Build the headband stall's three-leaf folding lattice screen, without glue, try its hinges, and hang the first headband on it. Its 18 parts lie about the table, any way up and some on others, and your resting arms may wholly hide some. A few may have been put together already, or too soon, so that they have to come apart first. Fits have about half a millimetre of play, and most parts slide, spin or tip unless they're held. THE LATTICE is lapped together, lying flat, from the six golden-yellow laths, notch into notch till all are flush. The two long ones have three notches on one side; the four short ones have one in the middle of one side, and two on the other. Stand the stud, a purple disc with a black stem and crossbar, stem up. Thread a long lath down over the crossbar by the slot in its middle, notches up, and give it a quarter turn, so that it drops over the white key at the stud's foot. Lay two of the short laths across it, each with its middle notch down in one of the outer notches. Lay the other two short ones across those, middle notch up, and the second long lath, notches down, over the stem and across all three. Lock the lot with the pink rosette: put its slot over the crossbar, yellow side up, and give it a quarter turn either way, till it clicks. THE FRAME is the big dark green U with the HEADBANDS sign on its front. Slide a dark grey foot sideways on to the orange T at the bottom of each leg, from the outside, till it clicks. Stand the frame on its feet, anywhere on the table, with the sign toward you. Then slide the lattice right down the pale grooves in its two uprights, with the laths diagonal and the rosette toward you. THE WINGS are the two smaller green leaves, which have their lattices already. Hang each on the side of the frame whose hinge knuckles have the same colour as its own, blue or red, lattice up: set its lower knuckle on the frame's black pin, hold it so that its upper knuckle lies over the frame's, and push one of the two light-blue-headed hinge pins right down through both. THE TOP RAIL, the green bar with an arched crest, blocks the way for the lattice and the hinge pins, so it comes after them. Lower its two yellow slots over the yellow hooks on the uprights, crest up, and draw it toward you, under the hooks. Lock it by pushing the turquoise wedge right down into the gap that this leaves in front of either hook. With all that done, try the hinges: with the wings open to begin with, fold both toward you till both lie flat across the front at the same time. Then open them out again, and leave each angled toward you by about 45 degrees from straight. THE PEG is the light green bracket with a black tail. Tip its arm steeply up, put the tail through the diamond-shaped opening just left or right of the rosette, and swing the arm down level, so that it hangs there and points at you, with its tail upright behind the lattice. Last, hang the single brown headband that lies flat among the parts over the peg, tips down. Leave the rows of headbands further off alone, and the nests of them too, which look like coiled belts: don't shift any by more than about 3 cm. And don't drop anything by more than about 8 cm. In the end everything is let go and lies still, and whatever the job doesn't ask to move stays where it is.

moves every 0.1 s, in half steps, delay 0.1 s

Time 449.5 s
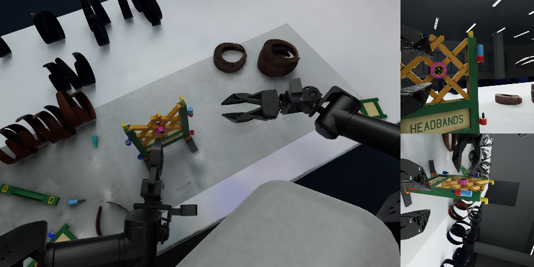C568 R516672340402518499497487599032e623621282 L468673314506498600495600502044e414617226

L500502489
L498502493
L499502496
hold
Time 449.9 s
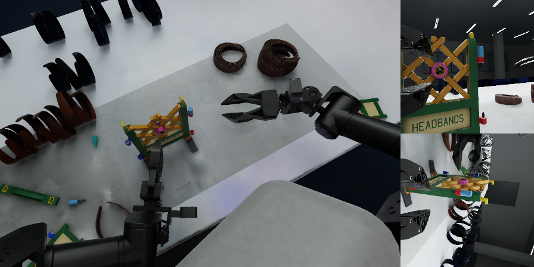C568 R516672340402518499497487599032e623621282 L468673313506498600495600502044e414617225

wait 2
R504504506500502500500e501500498
R516512521497508497500e504500495
R535526545493518491500e508500490
R559540566490526486500e512500483
R583552581487534483500e516500480
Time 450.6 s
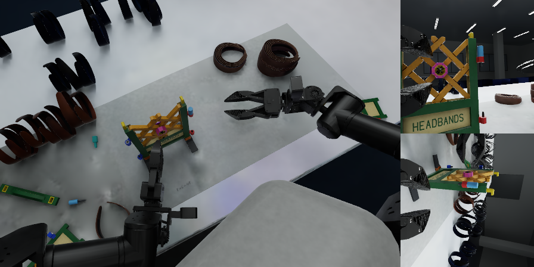C568 R520676346403522507504490599032e624621281 L468673313506498600495600502044e414617225

R611560594484540479500e519498477
R638568595480546478500e520496473
R666570593479552475500e524494470
R690572580475552474500e527492467
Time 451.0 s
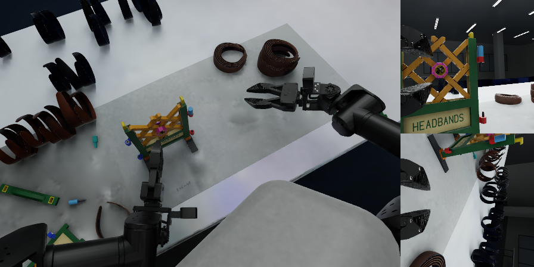C568 R544689365413538531533500594032e627621276 L468673313506498600495600502044e414617225

R715566565475554474500e527488467
R731560548475558474500e528486465
R741554522474558473500e528482465
R742540503475556476500e527480467
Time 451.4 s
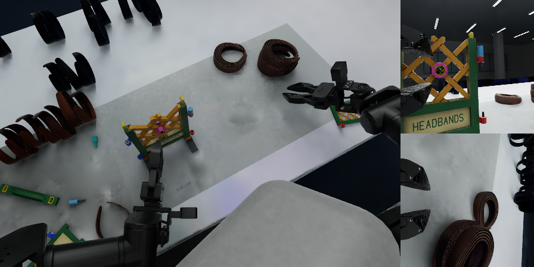C568 R588703377439561551568507573032e632619270 L468673313506498600495600502044e414617225

R737528482476554478500e525478471
R724516465477550481500e525476473
R705506451479546482500e522476474
R679496448480542484500e519476477
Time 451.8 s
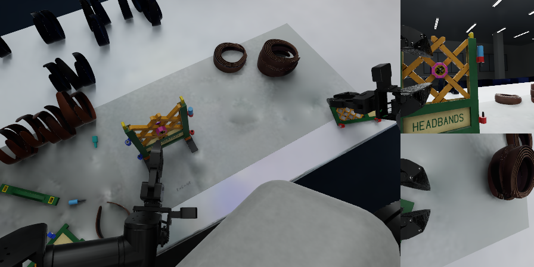C568 R634709372470578555591505542032e637615264 L468673313506498600495600502044e414617225

R650490446483536488500e517478483
R617486453487528489500e514480486
R584488462490520492500e510486491
R550490480495512496500e506490496
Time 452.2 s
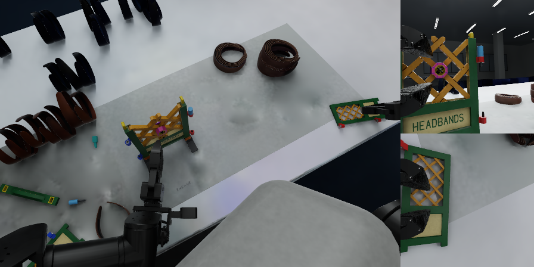C568 R662708361489586550598501519032e640611260 L468673313506498600495600502044e414617225

R522494491e503496499
R507498498
hold
hold
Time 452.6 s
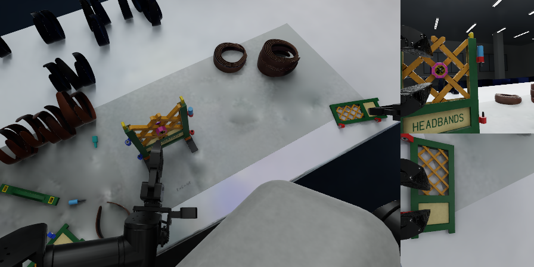C568 R666707359492586550599501516032e641610260 L468673313506498600495600502044e414617225

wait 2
R499508502
R496514505498498499500
R495516509
R495508509
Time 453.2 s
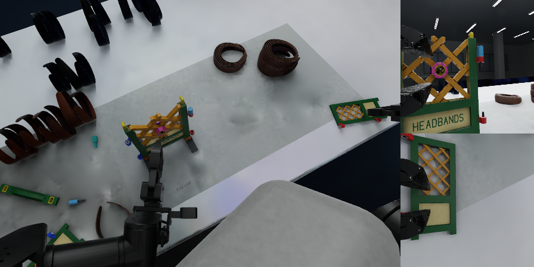C568 R666710360492587549599500516032e640611261 L468673313506498600495600502044e414617225

R497508508500500500495
R499508508500500500495
R497510508
R497508508
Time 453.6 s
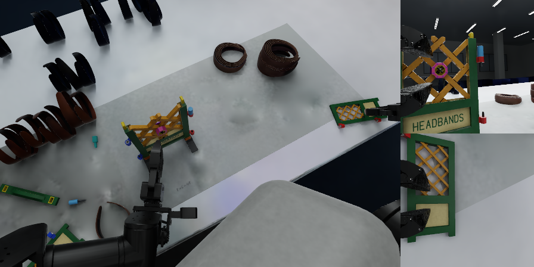C568 R665712361492587549599500516029e639612263 L468673313506498600495600502044e414617225

R497508508
R497506508
R497506508
R498506506
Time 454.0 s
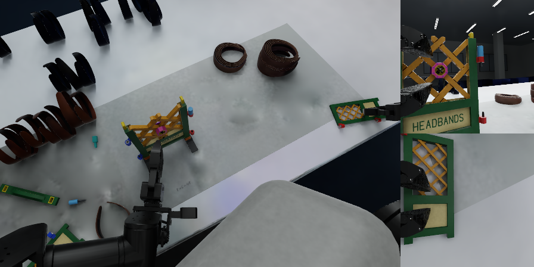C568 R665713362492587549599500516028e638613265 L468673313506498600495600502044e414617225

R498506506
R498506506
R498506506
R497506503
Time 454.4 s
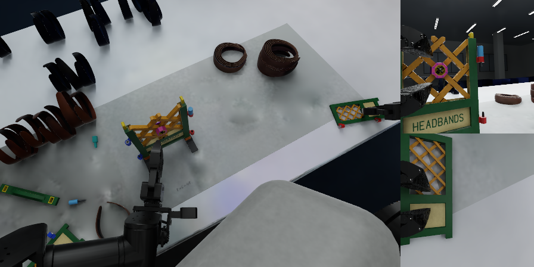C568 R665714363492587549599500516028e637614266 L468673313506498600495600502044e414617225

R497506501
R497508501
R497510503
R497510503
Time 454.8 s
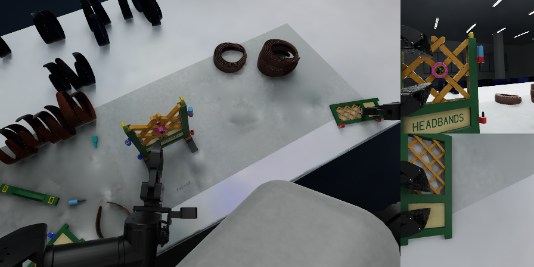C568 R665716363492587549599500516028e636615267 L468673313506498600495600502044e414617225

R497508503
R497504501499500502472
R496502499499500502472
R497502497500498500481
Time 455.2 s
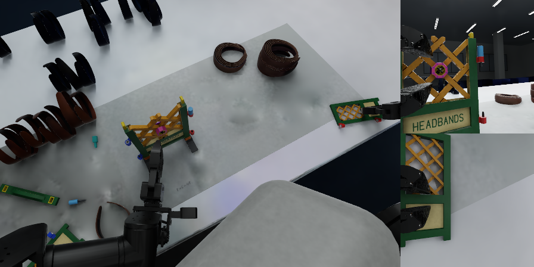C568 R665716364492587549599500516018e635616269 L468673313506498600495600502044e414617225

R499504496500500500485
R499504496500500500485
R499504497500500500485
R499504497
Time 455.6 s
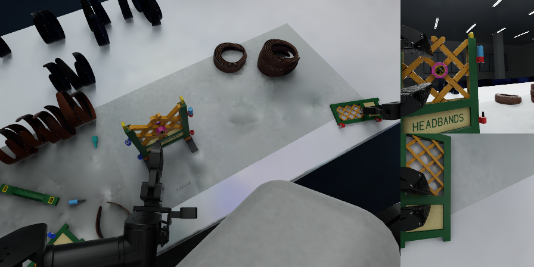C568 R665716364492587549599500517016e635616268 L468673313506498600495600502044e414617225

R499502497
hold
R499502497
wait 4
R499498497 L502502488489514502480
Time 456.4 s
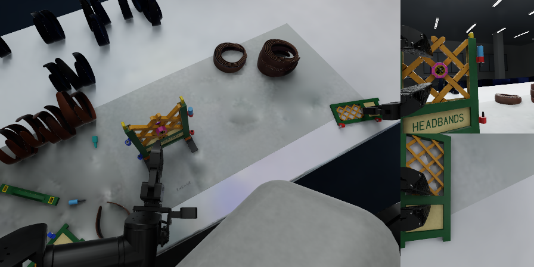C568 R665716364492587549599500517016e635616268 L468673313506498600495600502044e413615225

R498494499 L504506476478526503480
R498490499 L498502471475530504485
R497486501 L500502472476530506495
R499482504 L497502473476528506500
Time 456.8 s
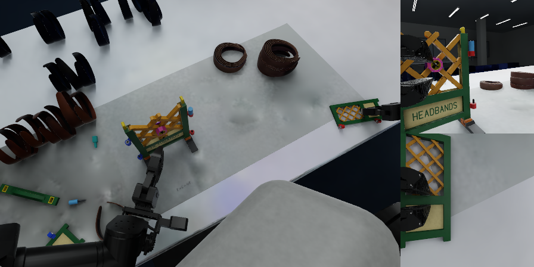C568 R664716363492587549599500516016e636615267 L469675308524514596493599488025e408602226

R499480508 L497504473476528506500
R500476513 L497502473476530506500
R499474515 L494502475477528504500
R501478515 L492498486488516504500e492458482
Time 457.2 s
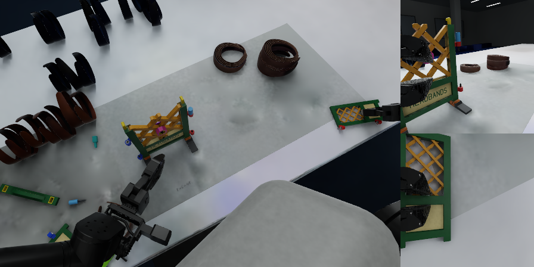C568 R664715362491587548599501516016e637614266 L471676301543531585487595472025e404584225

R499480515 L493500491490516505500e490468479
R499478515 L497504484484518503500
R499478515 L493500491486516503500
R501478515 L495500490488516504500
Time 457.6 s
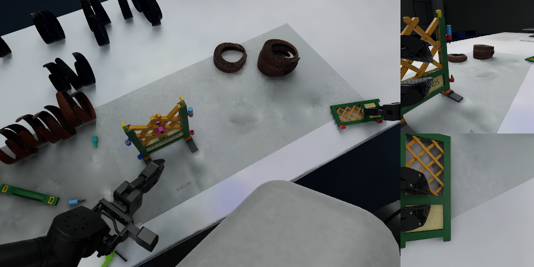C568 R663714362492587548599501516016e638613265 L471677297553540575481591464025e403576222

R499480515 L498502489488518504500e495480483
R499480515 L495502490488516504500e492488480
R499480515 L492496497490512503500
R501480515 L497496497492512504500
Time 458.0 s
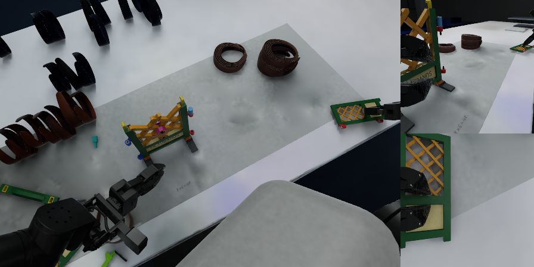C568 R663713362492587548599501516016e638613264 L471678294561548563475587458025e403572220

R501480515 L498498495492512504500e495496490
R499482515 L498502493493510502500e493504485
R499482515 L496496501496506501500
R499482515 L499500497493508502500
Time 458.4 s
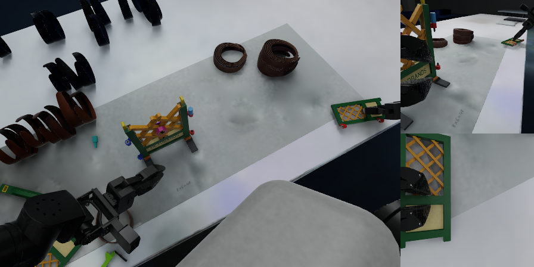C568 R663712362492587548599501516016e639612264 L472678292565553555470584455025e402571219

R499482515 L499500497493510502500
R499484515 L497500501497506503500e493508489
R498484516 L497498501497506503500e491510484
R499484515 L501496498496506499500
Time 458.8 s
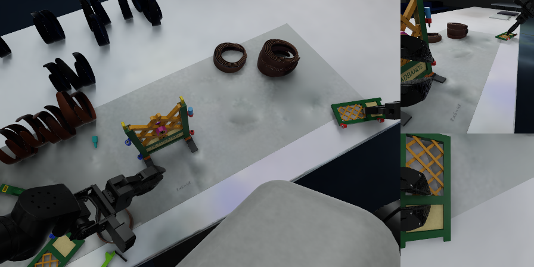C568 R663711361492587548599501516016e639612263 L472679290567556549466581453025e403570220

R498482516 L501498498496508501500
R500486511 L499502496493508502500
R500492506 L499500496493508502500
R499494504 L499498497495508502500e501502503
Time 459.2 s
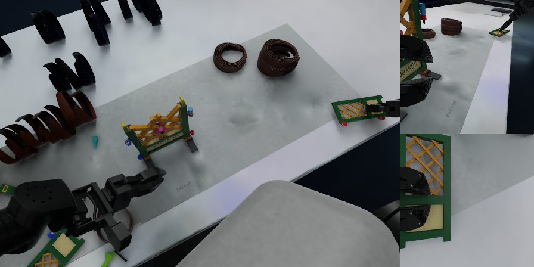C568 R663709363492587549599500516016e639611264 L472679288570558543464579451025e403570220

R499492504 L499498497495508502500e501504503
R499492504 L499498502496506501500
R501494504
R501496504
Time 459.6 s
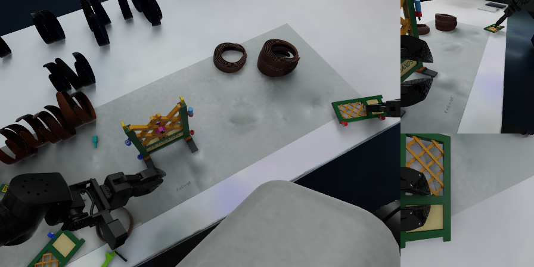C568 R663709363492587549599500516016e639611263 L472679287571560537461577450025e403570221

R501496504
R501496504
R499496504
hold
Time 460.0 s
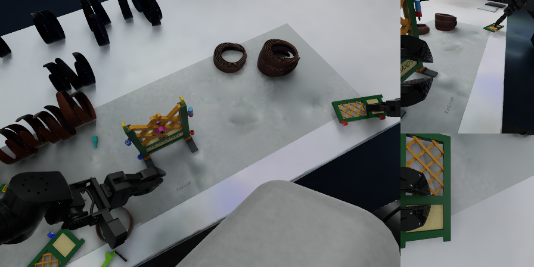C568 R663708363492587549599500516016e639611264 L472679288571560537461577450025e403570221

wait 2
R475496510501494504490e498498506
R404490531502478513490e496494516
R306478546504458525490e494490528
R224464538505442534490e492484533
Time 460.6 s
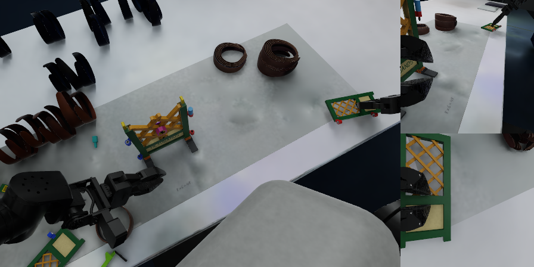C568 R649707367481586548596507526016e639610266 L472679288571560537461577450025e403570221

R180454496500430540490e492478540
R167446438492424546490e491474542
R305466446492454527490e493484525
R327462414490456526490e496482522
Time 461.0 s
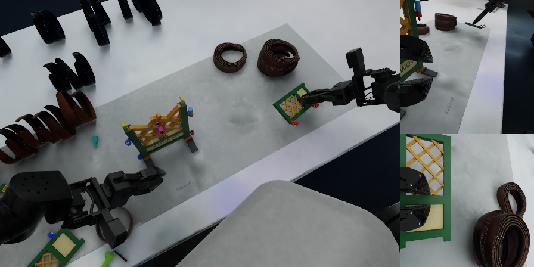C568 R590697365439574529569532565016e637605273 L472679288571560537461577450025e403570221

R292444358483442536490e495470526
R282426316476436542490e494466528
R350436326475450533490e497470520
R403448358478464524490e500476513
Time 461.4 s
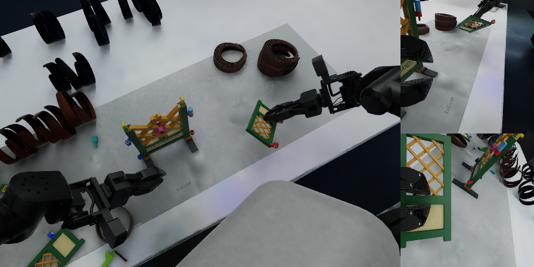C568 R551684337418557493531554578016e636600278 L472679288571560537461577450025e403570221

R449468411486478514490e499486508
R481486463494490506490e499494504
R496496492
R499498497
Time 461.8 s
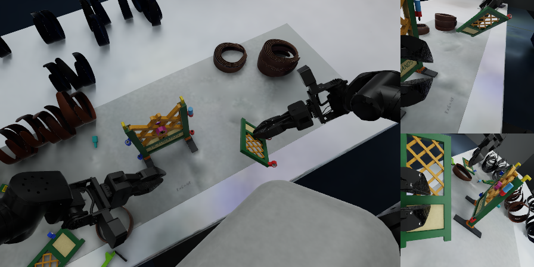C568 R542679321415548478515562577016e636598279 L472679288571560537461577450025e403570221

hold
hold
R488508491e498508499
R459526472501496503490e492536497
R413544447502490505490e477572498
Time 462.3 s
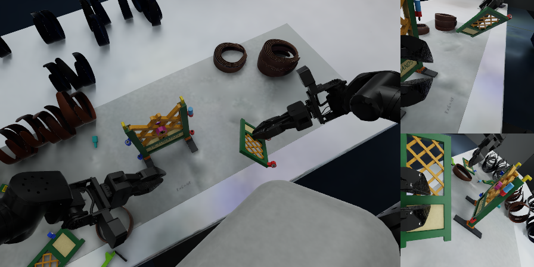C568 R540680320415548477515562577016e635600280 L472679288571560537461577450025e403570221

R366548423504482508490e457598506
R327534409509474510490e434604518
R307512404517470512490e414596530
R315492407520468514490e408578537
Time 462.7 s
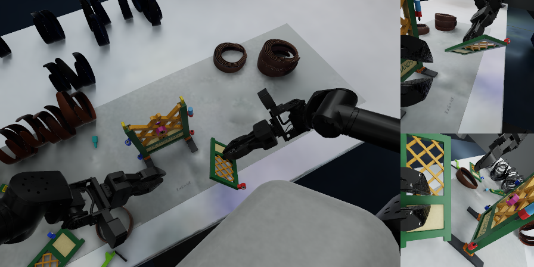C568 R513690305417547468502559581016e626617281 L472679288571560537461577450025e403570221

R350482420519470511490e415554535
R404482448514480507490e442530526
R461490479508492503490e474510512
R491498497
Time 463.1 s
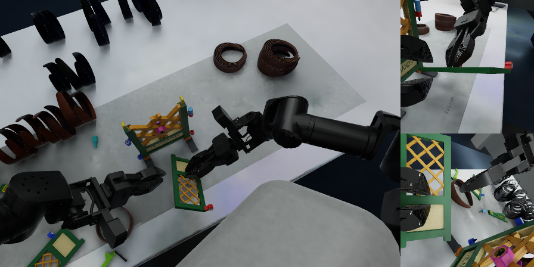C568 R487687291420545460485549586016e612627287 L472679288571560537461577450025e403570221

hold
hold
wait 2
L511510506
L520518509
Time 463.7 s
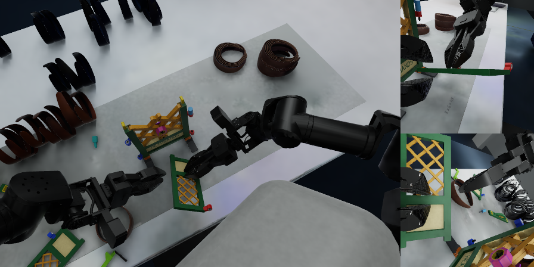C568 R487687291421546460485548586016e612627287 L472679288571560537461577450025e404571222

L517512506
L514510507
L516512510
L516514508
